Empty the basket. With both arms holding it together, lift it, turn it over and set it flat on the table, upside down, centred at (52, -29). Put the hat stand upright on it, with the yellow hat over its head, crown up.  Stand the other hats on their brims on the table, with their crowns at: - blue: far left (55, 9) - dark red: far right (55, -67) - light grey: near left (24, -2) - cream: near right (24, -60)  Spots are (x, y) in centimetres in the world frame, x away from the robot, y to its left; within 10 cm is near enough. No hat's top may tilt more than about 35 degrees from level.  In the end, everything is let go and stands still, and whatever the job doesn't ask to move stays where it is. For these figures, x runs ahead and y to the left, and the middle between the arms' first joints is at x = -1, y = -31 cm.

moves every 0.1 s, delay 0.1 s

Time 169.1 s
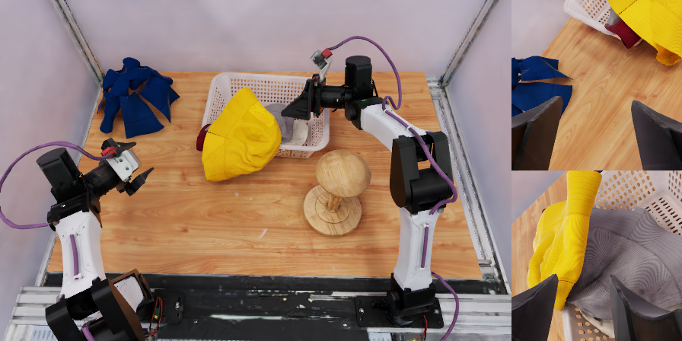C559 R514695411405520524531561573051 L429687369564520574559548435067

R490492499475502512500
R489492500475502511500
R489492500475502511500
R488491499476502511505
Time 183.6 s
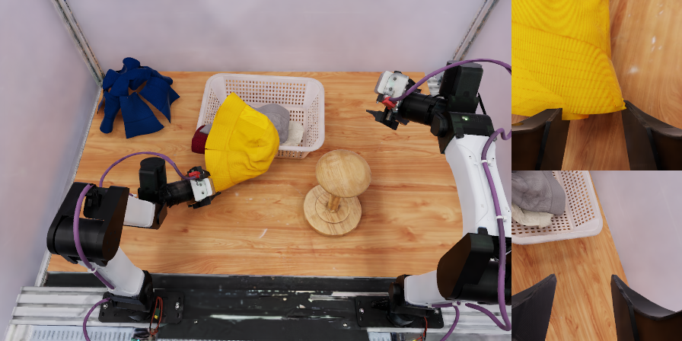C559 R561664393429535561534440573054 L469726372586529541527543414045

L498504500498498501460
L498504499498498501460
L498504499498499501460
L497504499
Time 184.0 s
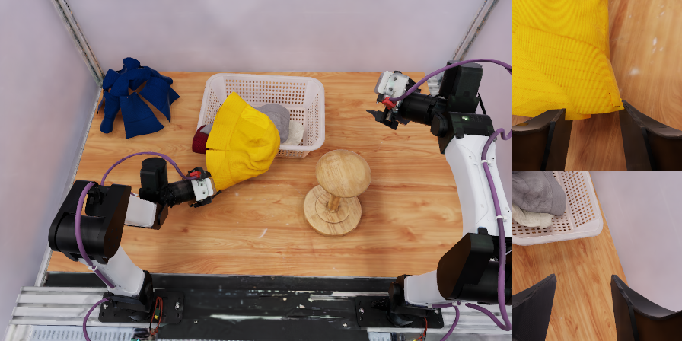C559 R561664393429534561534440573054 L469727372586529542527543414043

L498504498
L498504498
L498503498
L498503498
L498503498
L499503498
L499503498
L499502498
L499502498
L500502498
L500502498
L500502498
L500502498
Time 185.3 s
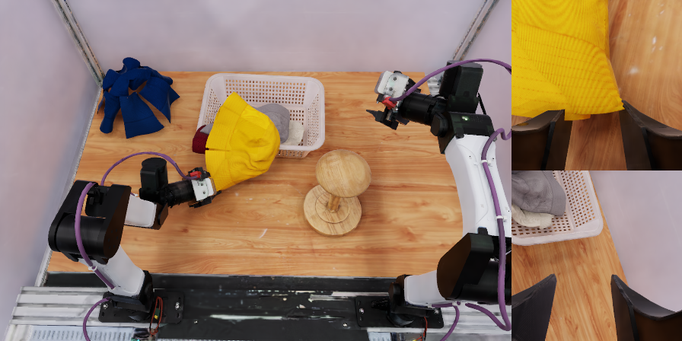C559 R561664393429534561534440573054 L469727372586530542527543414043

L500502498
L500502499
L499502499
hold
L500498494
L501495489
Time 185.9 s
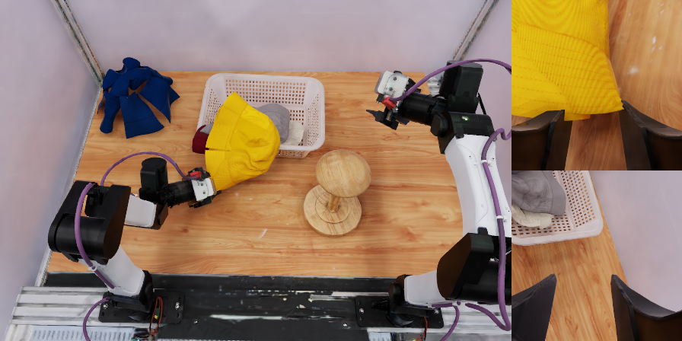C559 R561664393429534561534440573054 L469727372586530542527543414043

L502493482500502500490
L502493477500505499490
L505492476501508499490
L507491477503510498490
